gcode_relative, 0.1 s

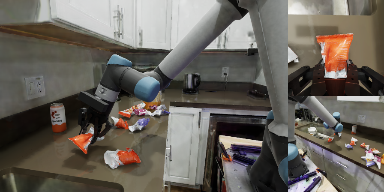R 605 115 59, 36 23 -90, 93 4 38, 35. Camera 237 513 321, 35 -91 -21, -93 -36 1

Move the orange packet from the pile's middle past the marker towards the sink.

G91 G1 X0.1 Y0.0 Z-1.0 A0.0 B0.0 C0.0 S0.2
